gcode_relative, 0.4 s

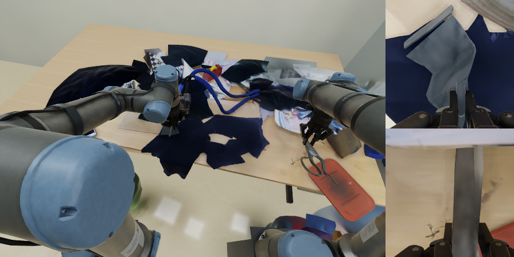R 438 -523 68, -41 7 -91, -17 -99 0, 28. L 477 112 105, 0 0 -100, 63 -78 0, 9. Camera 1 -1 806, 55 3 -83, 5 -100 0

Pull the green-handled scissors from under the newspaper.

T1 G91 G1 X-19.0 Y3.2 Z1.9 A0.0 B0.0 C0.0 S11.7
T2 G91 G1 X-12.9 Y-71.2 Z-45.8 A0.0 B0.0 C0.0 S0.5
